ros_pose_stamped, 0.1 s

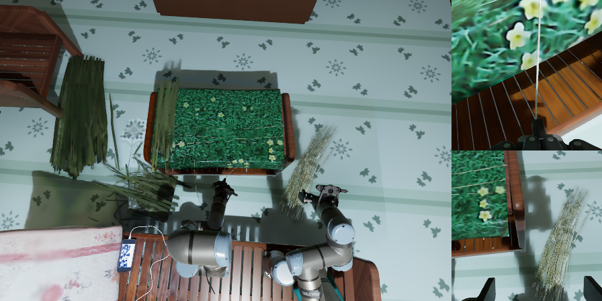R 373 -310 439, 50 -2 -86, -3 -100 0, 88. L 446 90 98, 77 -8 -64, -31 -92 -25, 1. Camera 232 66 1497, 27 2 -96, 8 -100 0
right_pose: {position: {x: 0.3734, y: -0.3100, z: 0.4386}, orientation: {x: 0.965, y: -0.016, z: 0.260, w: 0.006}}
right_gripper: {position: 0.0876}
left_pose: {position: {x: 0.4458, y: 0.0901, z: 0.0980}, orientation: {x: -0.883, y: 0.199, z: -0.423, w: 0.047}}
left_gripper: {position: 0.0013}

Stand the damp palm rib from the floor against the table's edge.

left_pose: {position: {x: 0.4591, y: 0.1580, z: 0.0980}, orientation: {x: -0.904, y: 0.031, z: -0.426, w: 0.029}}
left_gripper: {position: 0.0000}
